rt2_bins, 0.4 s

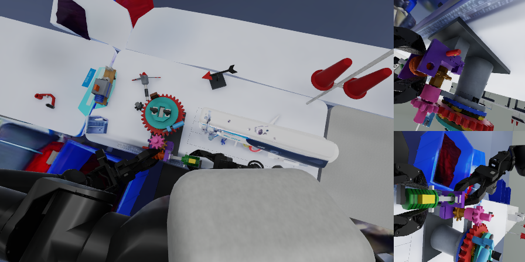R 180 91 101, -2 86 -50, 100 6 7, 38. L 175 223 94, 68 -67 -31, 44 3 90, 40. Camera 149 58 863, 20 5 -98, 24 -97 0

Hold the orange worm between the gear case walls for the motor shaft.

0 128 132 128 128 128 128 189 128 128 128 128 128 128 181
